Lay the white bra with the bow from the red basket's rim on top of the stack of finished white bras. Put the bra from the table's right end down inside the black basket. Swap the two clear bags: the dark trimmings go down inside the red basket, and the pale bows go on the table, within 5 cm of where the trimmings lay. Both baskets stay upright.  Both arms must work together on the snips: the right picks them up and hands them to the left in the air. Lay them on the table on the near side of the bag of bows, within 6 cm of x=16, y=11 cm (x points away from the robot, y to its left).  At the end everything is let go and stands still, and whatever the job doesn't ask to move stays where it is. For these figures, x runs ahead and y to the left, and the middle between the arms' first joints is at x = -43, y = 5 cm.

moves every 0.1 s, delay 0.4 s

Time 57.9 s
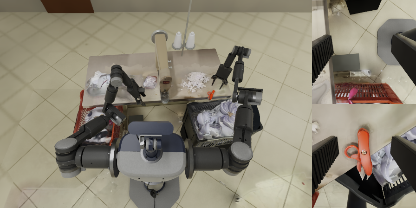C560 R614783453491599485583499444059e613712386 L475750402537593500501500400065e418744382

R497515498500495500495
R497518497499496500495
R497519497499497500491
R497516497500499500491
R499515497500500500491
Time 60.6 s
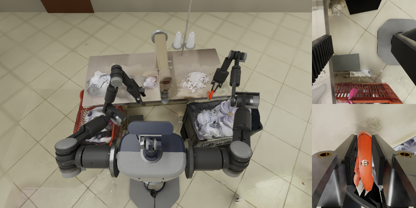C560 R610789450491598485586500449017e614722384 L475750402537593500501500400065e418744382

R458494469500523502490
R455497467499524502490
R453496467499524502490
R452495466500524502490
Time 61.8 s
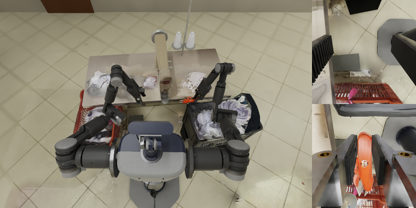C560 R562772415477597497510499401017e590755374 L475750402537593500501500400065e418744382

R435493484501500501490
R433496491504501503490
R432498496506501504490e472499489
R438499498504500503490e481495495
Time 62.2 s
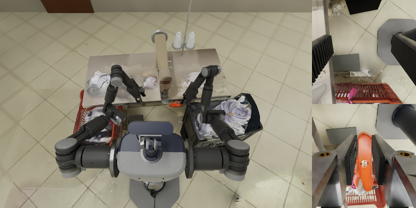C560 R537768403473596493502493400017e572756372 L475750402537593500501500400065e418744382

R447501500
R462500500
R474499499
R488499499e504494506
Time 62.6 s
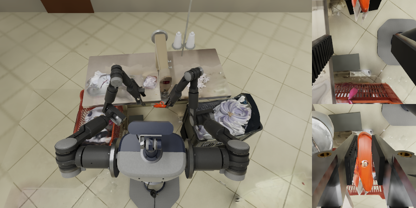C560 R510767402469595500499499400017e557755369 L475750402537593500501500400065e418744382

R496499499e509496507
R502500502
hold
hold
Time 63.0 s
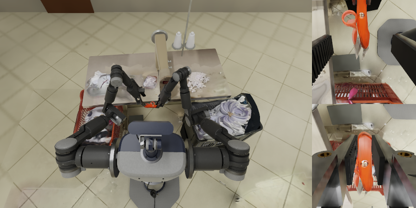C560 R495766402468595500500500400017e551753368 L475750402537593500501500400065e418744382

hold
L501509500499501500495
L501518501499501501495
L502526500e475511501
L503530500498501501500e469511502
L499529502
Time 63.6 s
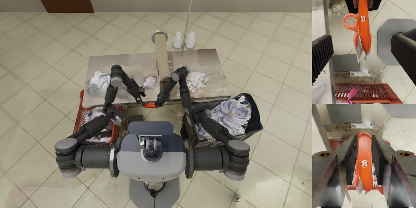C560 R494766401468595500501500400017e552752369 L475750402537593500501500400065e417744382

L503524501
L506520499e480504501
L505517499e476499504
L498511502
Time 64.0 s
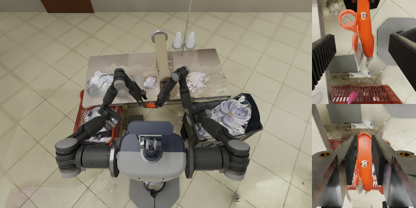C560 R495766401468595500501500400017e552752369 L477760402536593498499498400060e410748382

L498503501
hold
hold
L500500500500500500494
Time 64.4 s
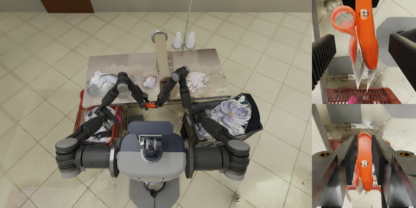C560 R495766401468595500501500400017e552752369 L479767402536593498499498400060e404750382

L500500500500500500494
L500501500500500500488
L500500500500500500488
L500500500500500500488
L500500500500500500488
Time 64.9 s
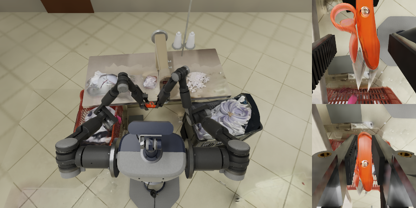C560 R495766401468595500501500400017e552752369 L479768402535594498499498400056e403750382

L500500500500500500488
L500500500500500500488
R500500500500500500493 L501500500500500500488
L500500500500500500494
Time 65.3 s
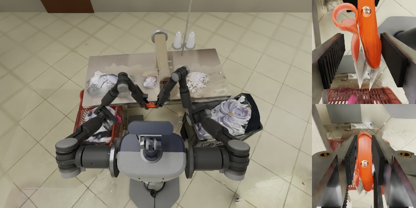C560 R495766401469595499501500400017e552752369 L479768402535594498500498400040e403750382

L500500500500500500494
L500500500500500500494
L500500500500500500504
hold
